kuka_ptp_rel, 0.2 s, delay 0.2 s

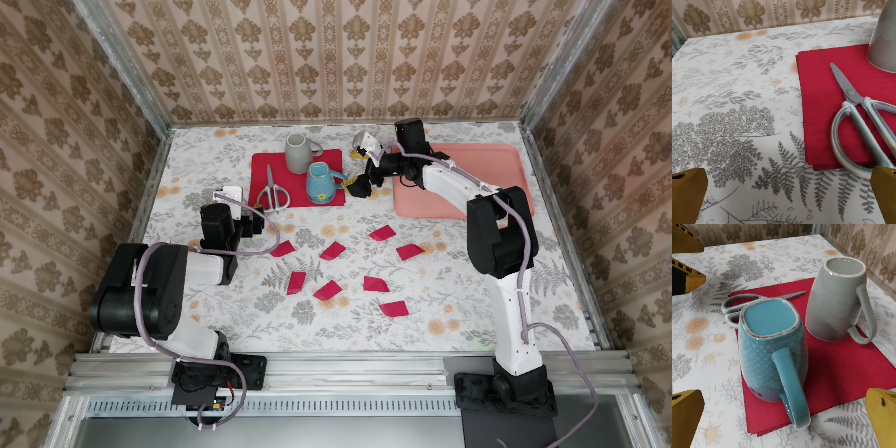R joints 22 136 105 -9 -49 -32, 490 50 113, 15 89 -42, 99 -17 0, 93. L joints -2 90 21 43 -8 4, 381 338 71, 89 16 -43, 13 -99 -12, 93. Camera -93 20 851, 49 6 -87, 8 -100 -2

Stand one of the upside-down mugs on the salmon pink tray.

R: PTP_REL {A1 0.05, A2 -0.15, A3 -0.30, A4 0.16, A5 0.14, A6 0.14}
